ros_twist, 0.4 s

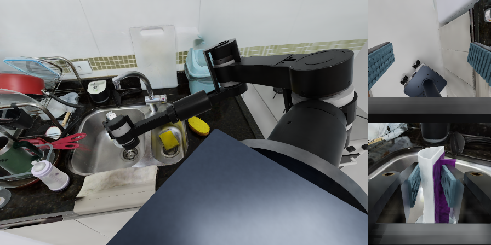R 749 -265 85, 87 -22 -44, -26 -97 -4, 24. L 355 495 425, 31 0 -95, 62 -76 20, 84. Base. Head -50 48. Camera 87 -47 712, 44 -51 -74, -77 -64 -1

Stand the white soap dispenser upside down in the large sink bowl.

right_twist: {linear: {x: 0.045, y: -0.020, z: -0.129}, angular: {x: -0.06, y: -0.21, z: 0.18}}
right_gripper: {position: 0.000}
left_twist: {linear: {x: 0.000, y: 0.000, z: 0.000}, angular: {x: 0.00, y: 0.00, z: 0.00}}
left_gripper: {position: 0.084}
cmd_vel: {linear: {x: 0.000, y: 0.000}, angular: {z: 0.000}}
head: {pan: 0.00, tilt: 0.00}
